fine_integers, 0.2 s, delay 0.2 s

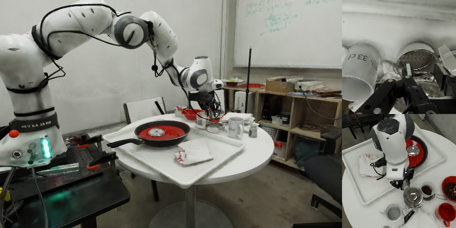R 811 17 117, 30 9 -95, -29 96 0, 36. Camera 32 -776 450, 52 81 -28, 84 -55 -3
81141,1699,11748,-4096,27988,602,3634

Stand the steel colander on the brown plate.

78133,1306,13269,-3978,28248,689,0
